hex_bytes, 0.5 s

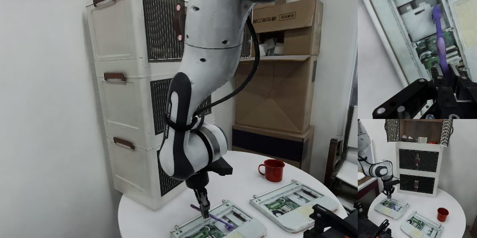R 54 484 597, 16 99 2, 18 -1 -98, 13. Camera 580, -2 26 97, 100 6 0

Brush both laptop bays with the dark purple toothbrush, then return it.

76966983E8007C5788FF4
